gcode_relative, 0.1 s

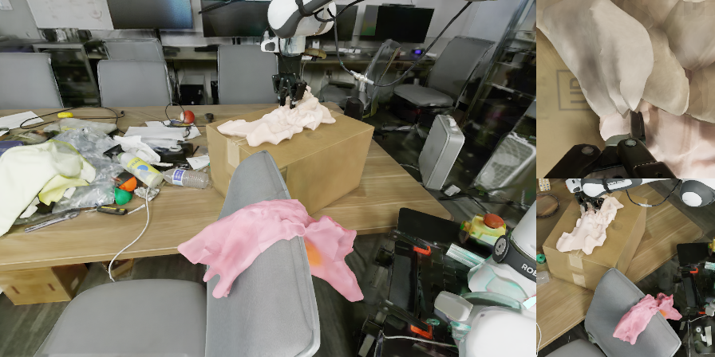R 645 -289 317, -3 -1 -100, -93 38 2, 46. Camera 297 518 633, 37 -73 -57, -88 -47 3

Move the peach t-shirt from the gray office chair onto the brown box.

G91 G1 X0.6 Y0.3 Z0.0 A0.0 B0.0 C0.0 S6.0
